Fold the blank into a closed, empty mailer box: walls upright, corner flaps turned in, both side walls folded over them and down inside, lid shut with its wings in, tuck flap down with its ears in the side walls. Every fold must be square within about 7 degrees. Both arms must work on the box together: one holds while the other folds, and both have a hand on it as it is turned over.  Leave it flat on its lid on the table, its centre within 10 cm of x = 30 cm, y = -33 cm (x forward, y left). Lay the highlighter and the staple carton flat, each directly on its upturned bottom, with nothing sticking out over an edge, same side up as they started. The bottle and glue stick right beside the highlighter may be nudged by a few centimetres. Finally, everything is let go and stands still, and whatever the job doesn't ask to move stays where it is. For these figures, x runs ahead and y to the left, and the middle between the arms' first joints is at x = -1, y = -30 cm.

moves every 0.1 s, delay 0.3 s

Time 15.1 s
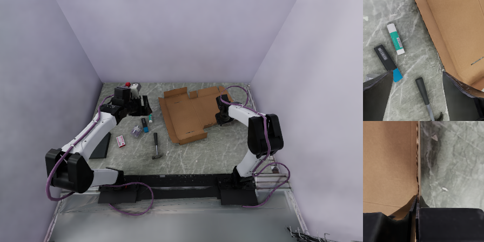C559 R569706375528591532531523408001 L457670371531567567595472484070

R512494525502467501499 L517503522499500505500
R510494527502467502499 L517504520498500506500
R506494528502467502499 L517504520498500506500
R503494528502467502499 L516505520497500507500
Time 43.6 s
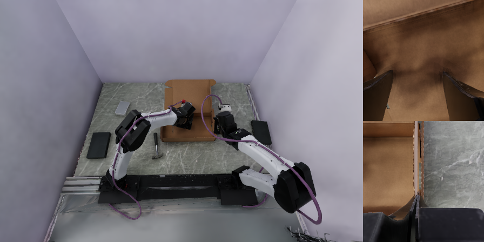C559 R556688359497563578600500504001 L508711372512586550597500477070

R502501499 L495507495497500501500
R502501499 L495507495
L495507495
L495507495
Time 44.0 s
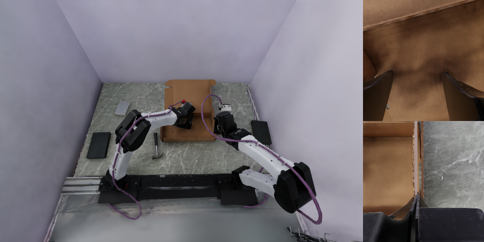C559 R556688359497563577600501503001 L508711372512586550597500477070

L495507495497500501500
L495507495
L495507495
L495507495497500501500
R494501499499499499540 L495507495
R486500500499499500540 L495507495497500501500
R479500501500499500537 L495507495497500501500
R474496506502500502507 L495507495497500501500
R474494509503501502500 L495507495497500501500
R474493510504502503500 L495507495497500501500
R475498513504502503500 L495507495497500501500
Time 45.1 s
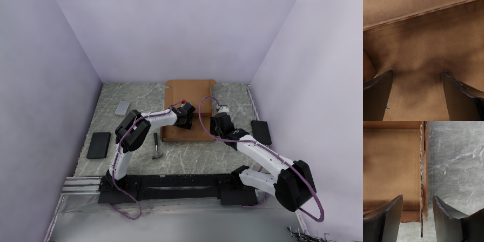C559 R553689357498566575600498505044 L508711372512586550597500477070

R475504515504502503500 L495507495497500501500
R479510517504502504500 L495507495497500501500
R480510520505502505500 L495507495497500501500
R484508521507501506500 L495507495497500501500
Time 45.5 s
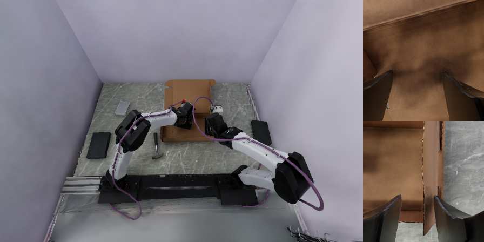C559 R547690357498567574600497505044 L508711372512586550597500477070

R487507519507501505500 L495507495497500501500
R490488515507500505500 L495507495497500501500
R493471511505500504500 L495507495497500501500
R501463510505500504500 L495507495497500501500
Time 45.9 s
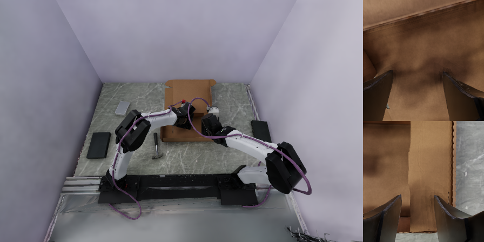C559 R544696359500568574600496504044 L508711372512586550597500477070

R506457510505500504500 L495507495497500501500
R522471507504499503500 L495507495497500501500
R533488504 L495507495497500501500
R528505503500496500500 L495507495497500501500
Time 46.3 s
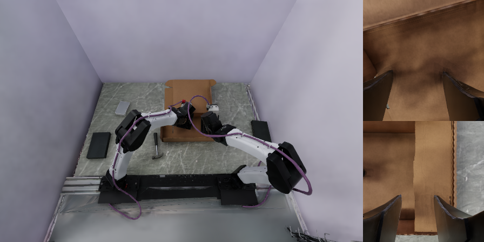C559 R544690361499565576600498503044 L508711372512586550597500477070

R517518501499494500500 L495507495497500501500
R501528501499492500500 L495507495497500501500
R493528505502492502500 L495507495497500501500
R490526510504494503500 L495507495497500501500
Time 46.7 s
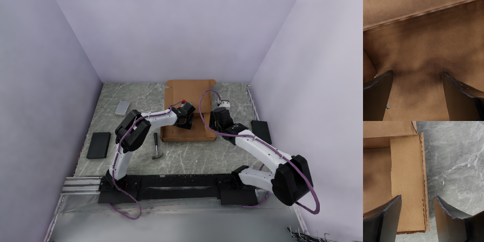C559 R557687361504565576600498496044 L508711372512586550597500477070

R490522511505495503500 L495507495497500501500
R490516513506495504500 L495507495497500501500
R490507513506495504500 L495507495497500501500
R490506512506495504500 L495507495497500501500
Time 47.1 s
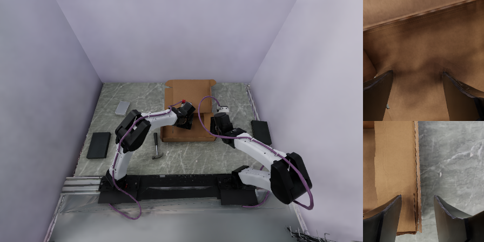C559 R557696359503567574600497499044 L508711372512586550597500477070

R490505512505496504500 L495507495497500501500
R491508510504496503500 L495507495497500501500
R492509508504496503500 L495507495497500501500
R492509508504496503500 L495507495497500501500
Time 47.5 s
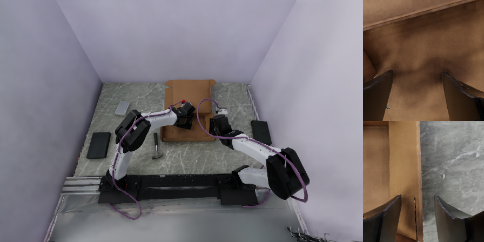C559 R557699360502566575600498500044 L508711372512586550597500477070

R492508507504496503500 L495507495497500501500
R492506508504496503500 L495507495497500501500
R492502508504496503500 L495507495497500501500
R492500508504496503500 L495507495
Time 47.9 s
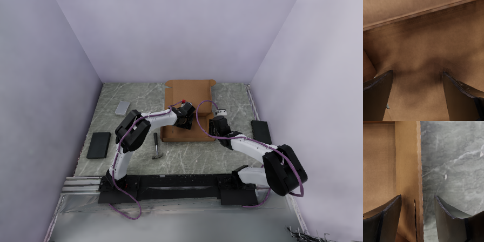C559 R557703361502566575600498500044 L508711372512586550597500477070

R492499507503496503500 L495507495497500501500
R493500507503496502500 L495507495497500501500
R493500506503496502500 L495507495497500501500
R494500506503496502500 L495507495497500501500
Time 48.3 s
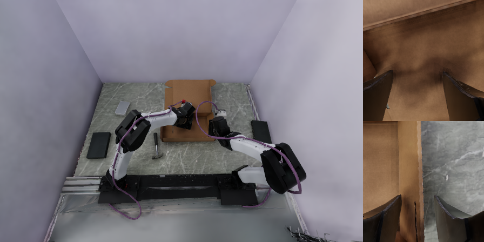C559 R556704361501566575600498500044 L508711372512586550597500477070

R495498505503497502500 L495507495497500501500
R497497504502498502500 L495507495497500501500
R498498503 L495507495497500501500
L495507495497500501500
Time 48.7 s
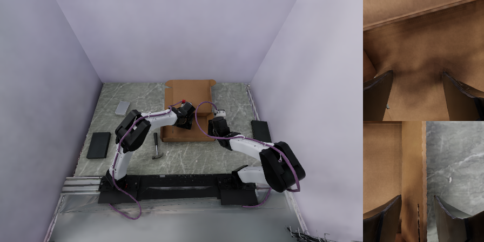C559 R555704362499565576600499503044 L508711372512586550597500477070

L495507495497500501500
L495507495497500501500
L495507495497500501500
R502501499500501499460 L495507495497500501500
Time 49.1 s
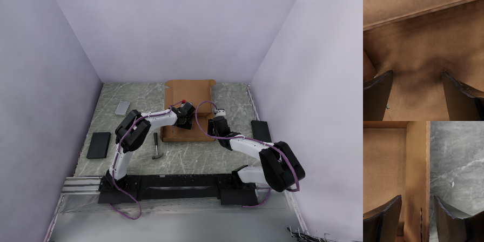C559 R554704363496563577600501504044 L508711372512586550597500477070

R503501499500501499460 L495507495497500501500
R504501499500501498468 L495507495497500501500
R499501498499499500493 L495507495497500501500
R500501497499499500493 L495492495497501501500
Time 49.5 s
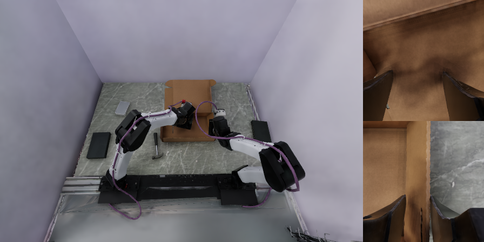C559 R556704363499563578600498503008 L508711372512585551597500477070

R500501497499499500493 L495477495497501501500
R500501497 L495463494497500501500
R500501497 L495448494497501501500
R500501497 L498438498
R500501497 L500427500502501497500
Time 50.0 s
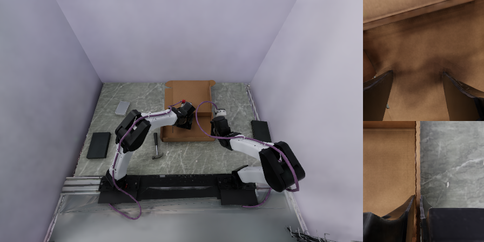C559 R556704363499563578600498503008 L507711371510587549597502477070

R500501497 L498422498502501496500
R500501497 L496429496502501496500
R500501497 L486442486501501496500
R500501497 L476456475500502497500
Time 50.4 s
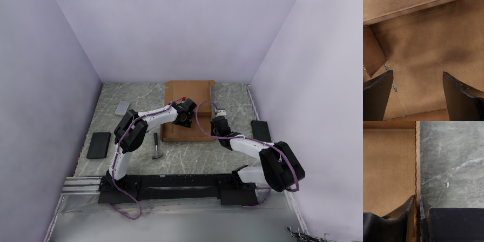C559 R556704363499563578600498503008 L506703370507588547597504477070

R500501498 L473466473500503497500
L470471470500503497500
L471473472500503496500
L473476474500504496500
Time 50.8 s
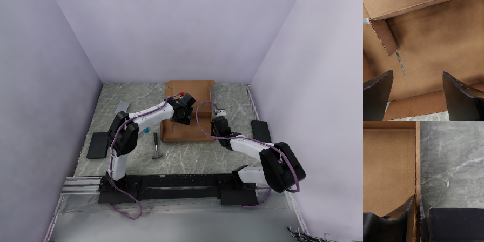C559 R556704363498563577600499503008 L501691365508588546597504477070

L474476474501505496500
L473476473501505495500
L475478474501505496500
L474478474501505495500
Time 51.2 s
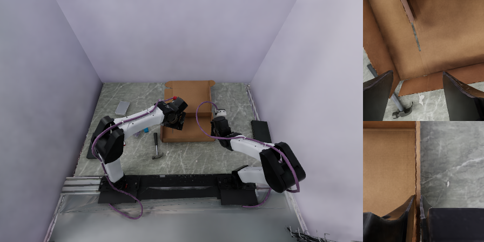C559 R556704363498563577600499504008 L491689356507590544597503476070

L474479473502505496500
L475483473501505497500
L479494478501505497500
L484504483500504497500
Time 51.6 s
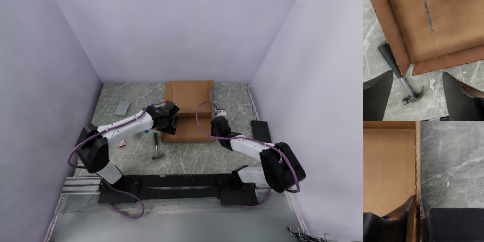C559 R556704363498563577600499504008 L484687349509590543597502475070

L491521489500504497500
L499528497501503496500
L507530504504503494500
L511530509505503493500
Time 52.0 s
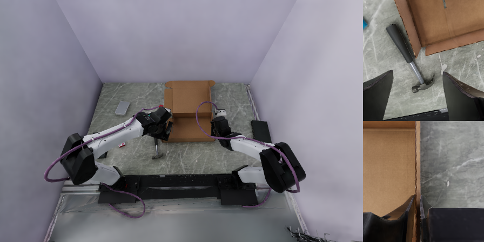C559 R556704363498563577600499504008 L474691340508591540596503473070

L512518521505503494500
L513505531504503494500
L515492540505503494500
L518485543506503493500
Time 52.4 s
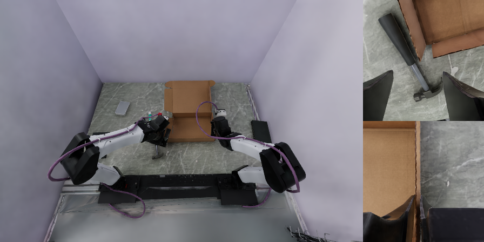C559 R556704363498563577600499504008 L473702338508592539596503473070

L525482541506504493500
L528483537505504494500
L530484529504504495500
L531485524504504495500
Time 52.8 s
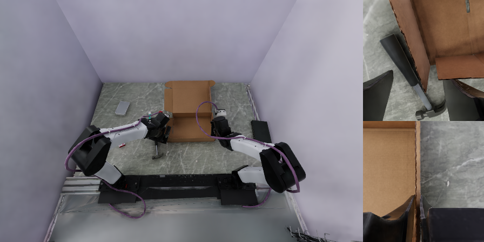C559 R556704363498563577600499504008 L474706346508592539596503474070

L525485517504504496500
L520485512503503496500
L508485508503503496500
L500485506503503496500
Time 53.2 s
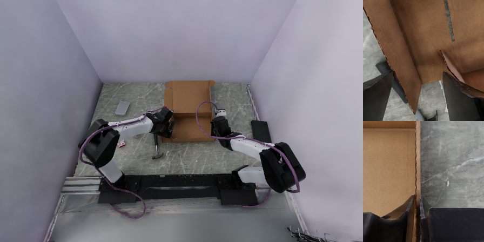C559 R556704363498564577600498504008 L479706353509591540596502473070

L497486505503503496500
L495486505504497496500
L495485507506492495500
L498482509508491495500
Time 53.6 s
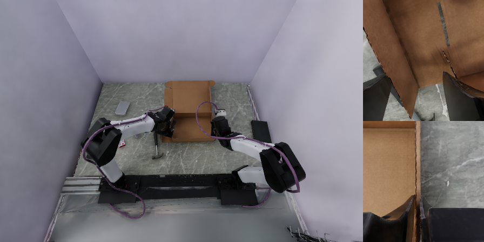C559 R556704363498564577600498504008 L480706354509591540596502473070

L498481511510486495500
L496481513511481495500
L496482514512477495500
L496482514512475495500
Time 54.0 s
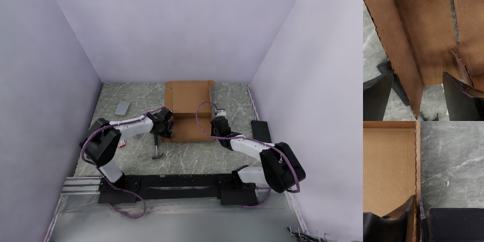C559 R556704363498564577600498504008 L477707353507591540597503477070

L499482512511482495500
L501482510509488496500
L504483508507494496500
L505482507506497496500
